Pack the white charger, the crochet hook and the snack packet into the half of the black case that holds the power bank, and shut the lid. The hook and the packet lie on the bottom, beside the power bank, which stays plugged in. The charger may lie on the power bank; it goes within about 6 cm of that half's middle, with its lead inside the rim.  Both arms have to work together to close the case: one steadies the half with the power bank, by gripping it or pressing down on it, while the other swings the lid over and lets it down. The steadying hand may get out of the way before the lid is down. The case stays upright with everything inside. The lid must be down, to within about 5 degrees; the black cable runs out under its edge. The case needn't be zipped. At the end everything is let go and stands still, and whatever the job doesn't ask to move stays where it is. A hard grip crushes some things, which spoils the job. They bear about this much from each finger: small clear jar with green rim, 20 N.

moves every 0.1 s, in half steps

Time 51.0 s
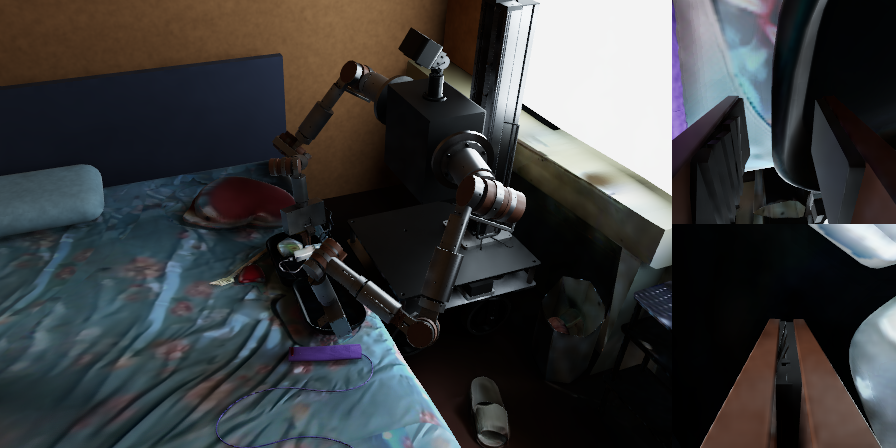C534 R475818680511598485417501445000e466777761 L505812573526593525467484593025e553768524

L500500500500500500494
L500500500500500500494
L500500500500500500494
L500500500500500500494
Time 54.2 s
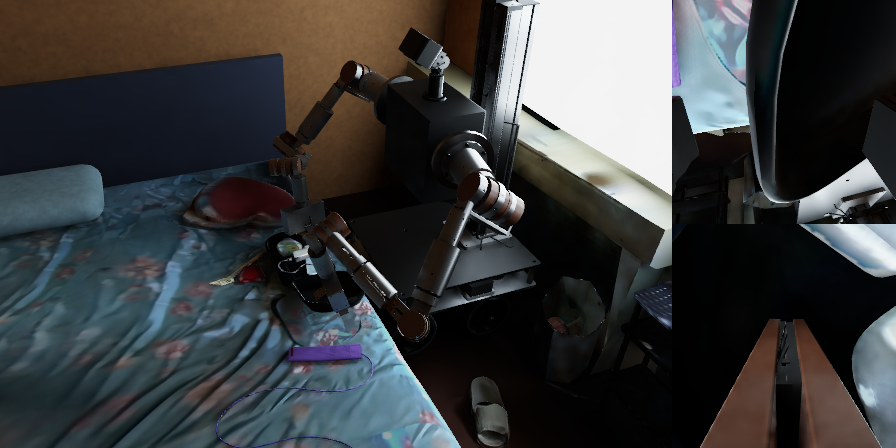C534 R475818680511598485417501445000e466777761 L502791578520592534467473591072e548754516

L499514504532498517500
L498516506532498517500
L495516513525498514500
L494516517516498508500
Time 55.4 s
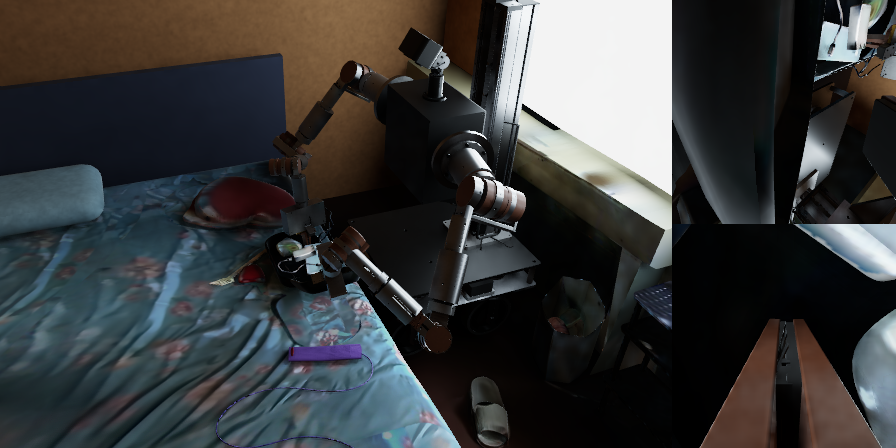C534 R475818680511598485417501445000e466777761 L495776590498573568472434570072e559761514

L477418549498502506500
L475426555500500506500
L474432557500500506500
L474440563500502506500
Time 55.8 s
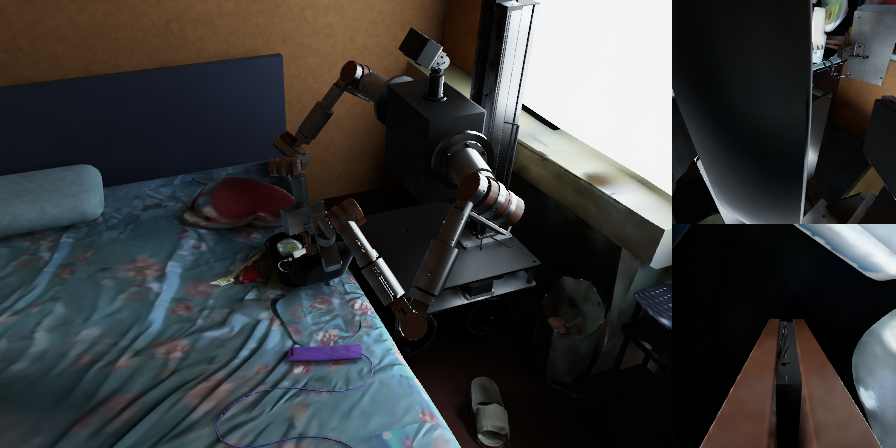C534 R475818680511598485417501445000e466777761 L491761602496573568472434569072e546755519

L473444567500502506500
L483468539e459474517
L496490511e487486499
hold
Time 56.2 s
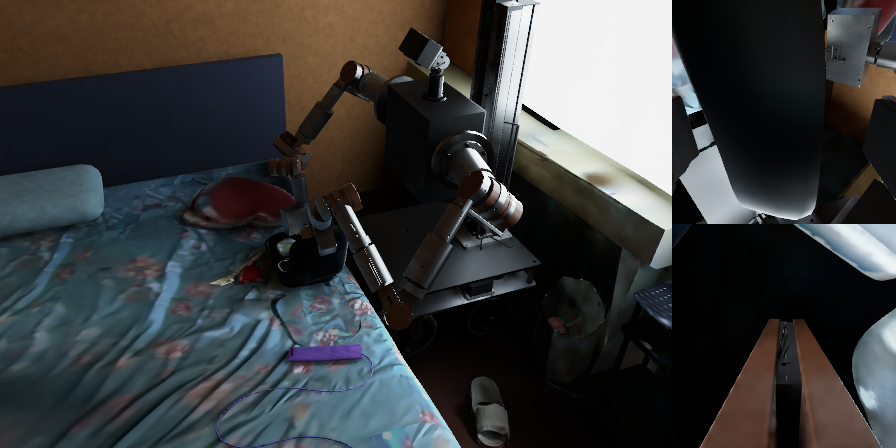C534 R475818680511598485417501445000e466777761 L488755609494573568473433569072e538751522

hold
hold
L496496511
L490490520499502504500
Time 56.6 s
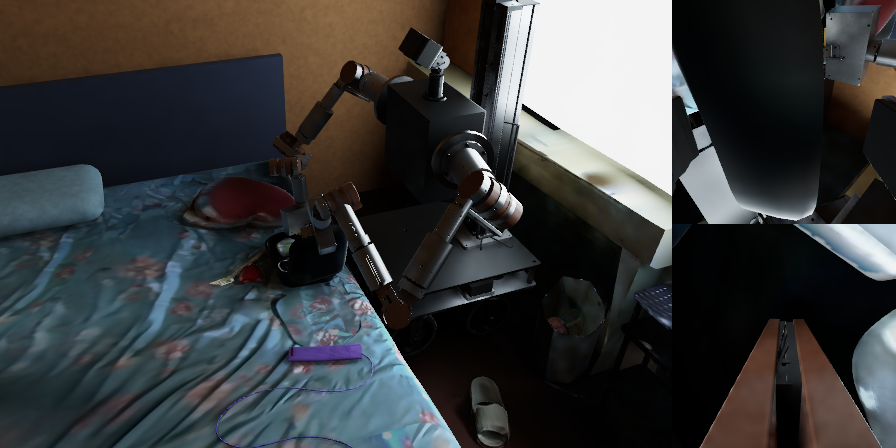C534 R475818680511598485417501445000e466777761 L487755610494573568474433570072e537751523

L489488524
L491488524
L491488524499500502500
L490488526
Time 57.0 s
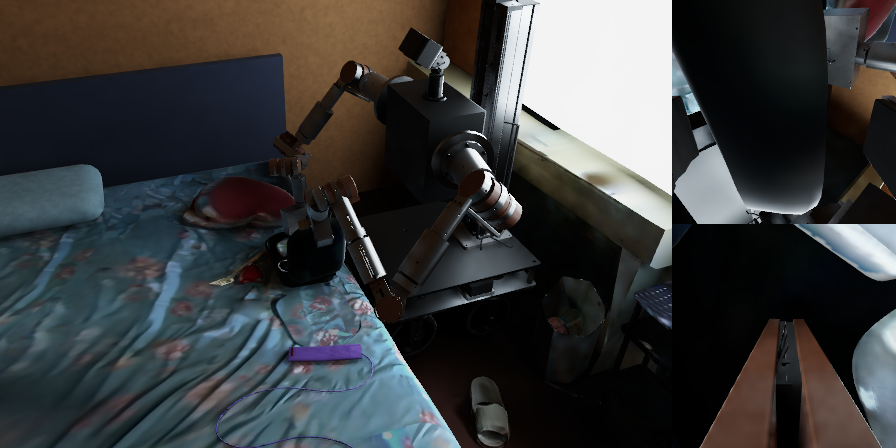C534 R475818680511598485417501445000e466777761 L485752615493574567474434570072e533749527

L490488526499502504500
L490490522
L490492522
L491494524
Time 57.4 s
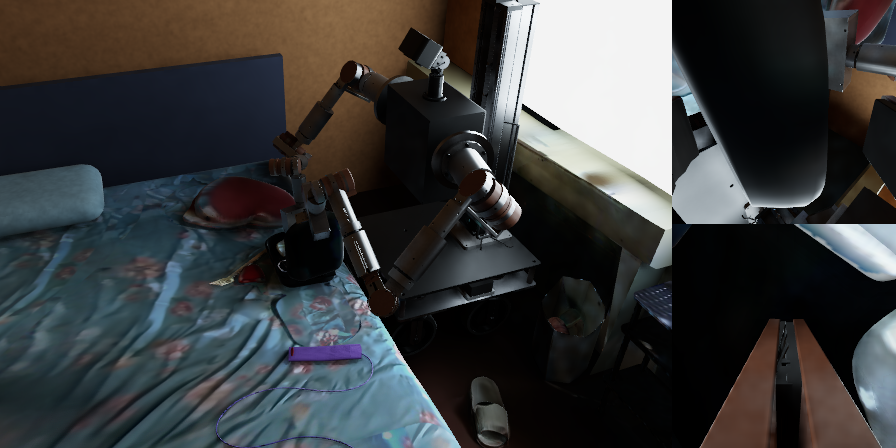C534 R475818680511598485417501445000e466777761 L483750620493574567475434571072e529748530

L490494526499500502500e483486511
L490494526e483484511
L490494526
L490494526499500502500
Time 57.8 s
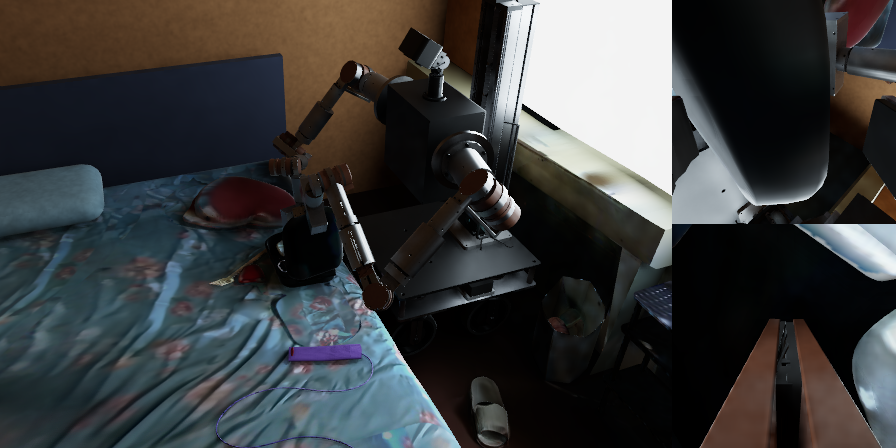C534 R475818680511598485417501445000e466777761 L481749626492574566475434571072e525745533

L490492526
L491494522
L491498522499500502500
L491500524
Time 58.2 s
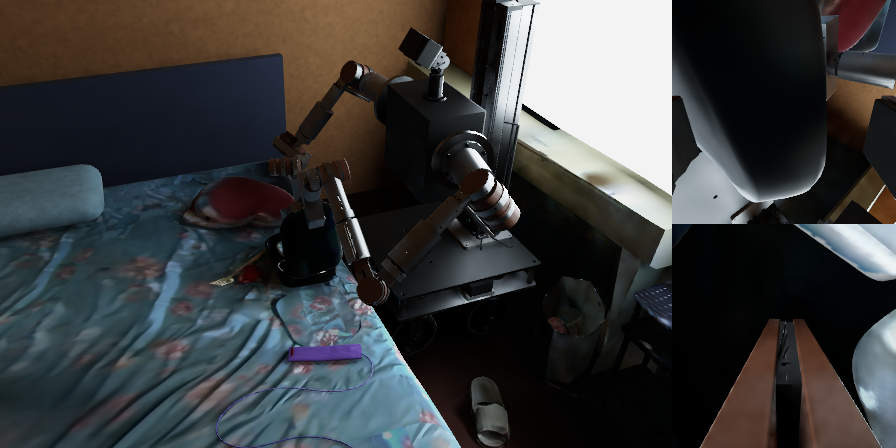C534 R475818680511598485417501445000e466777761 L479748630491575566475434571072e522744537

L490500526499500502500
L490500526
L489500528499500502500
L489500528
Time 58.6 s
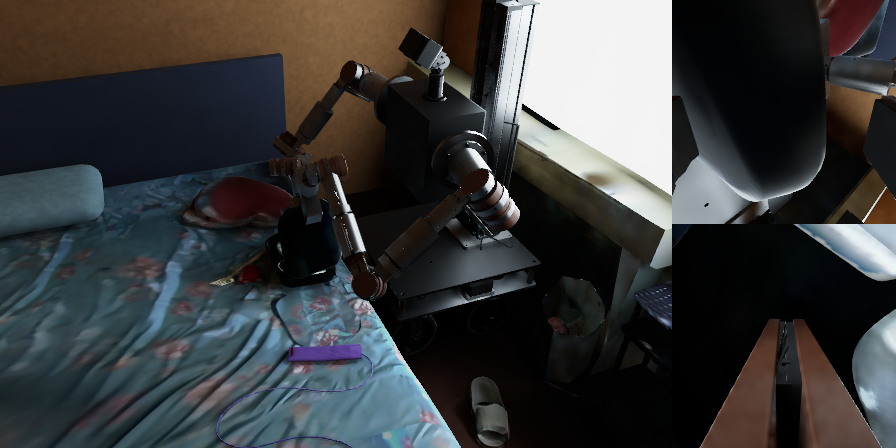C534 R475818680511598485417501445000e466777761 L476748636490575566475434571072e520744542

L490500526499500502500
L492500521
L491502522499500502500
L490504526
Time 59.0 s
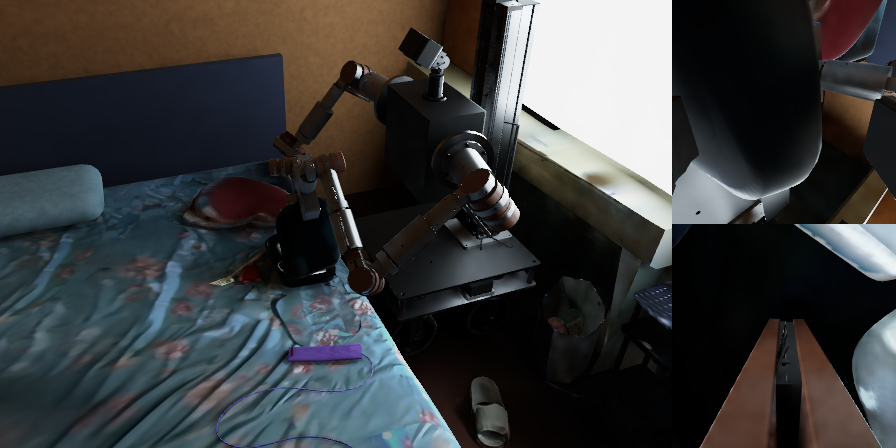C534 R475818680511598485417501445000e466777761 L474749641489575565475434571072e517743546

L490504526499500502500
L490506526
L490506526499500504500
L490506526e492494514
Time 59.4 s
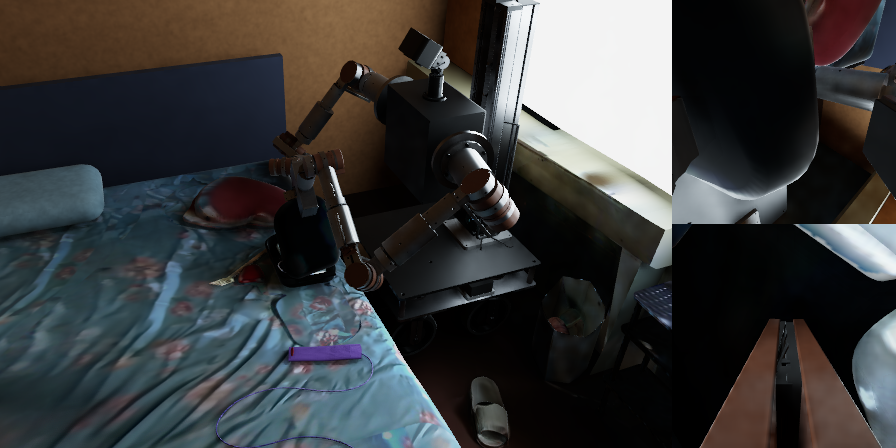C534 R475818680511598485417501445000e466777761 L472750647487575565475434571072e516743550

L490506526
R499488502 L493504519
R499478504 L496504511499498502500
R497474503 L496504509
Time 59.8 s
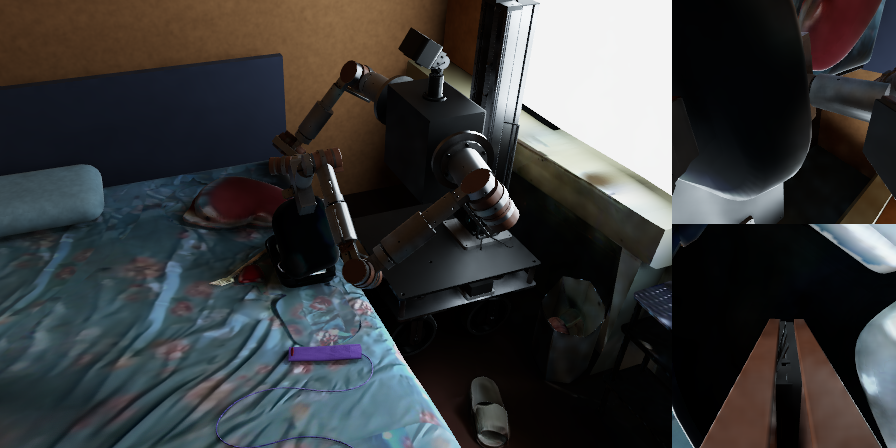C534 R475816681511598486417502445000e465777761 L470750650485575564475434571072e515743552

R497470501 L496504509
R499470502 L496504509
R497472501 L496504511
R497472501 L496504511
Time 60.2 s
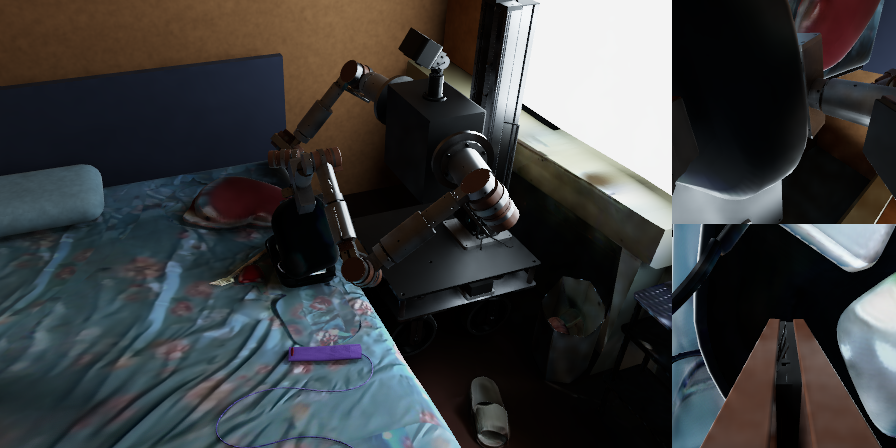C534 R475811681511598486417502445000e463775760 L469751652485575564475434571072e514743554

R499472502 L496504509
R495474507 L496504509
R493476512 L496504509
R492476514 L496506509
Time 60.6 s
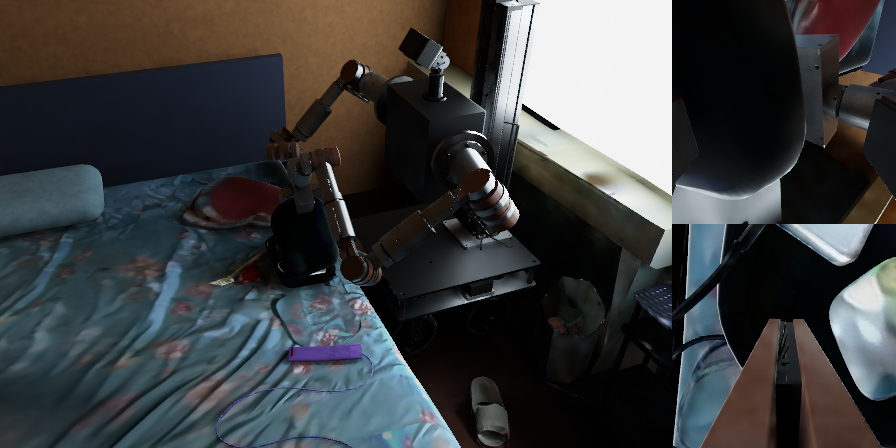C534 R474805683511598486417502445000e461773759 L469752654485575564475434571072e514743555

R492476514 L496506511499500502500
R492478514 L496504511
R490478515 L498504510
R492478516 L496506509
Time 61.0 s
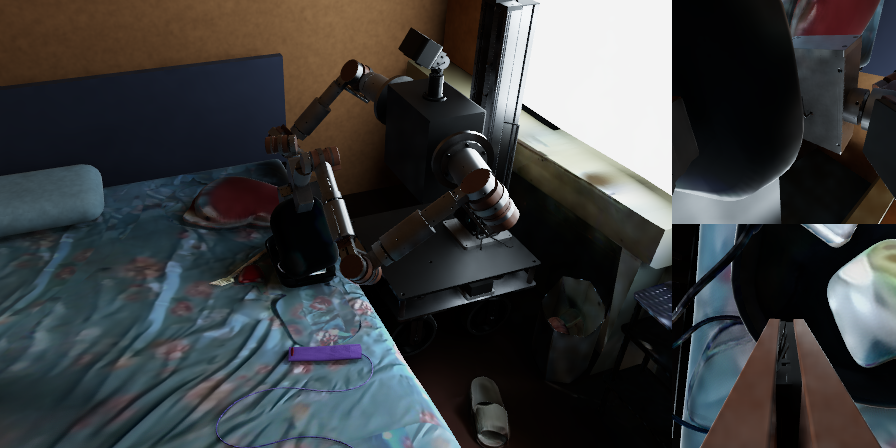C534 R472801687511598486417502445000e459771761 L468753656485575564475434571072e513743557

R493480512 L496506509
R492482516e477482515 L496506509
R490484522e474480524 L496506509499500502500
R486486525 L496506511
